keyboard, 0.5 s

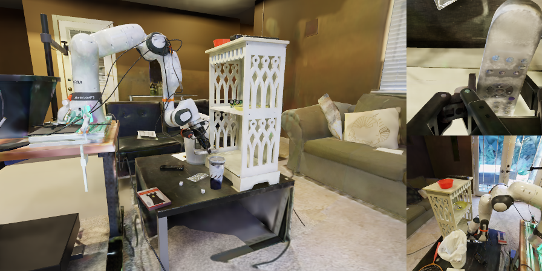R 28 380 1294, 38 92 9, -37 7 93, 47. Camera 517, 0 21 98, 100 0 0

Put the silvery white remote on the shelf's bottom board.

> d59 f2 s4 i3 l2 x40
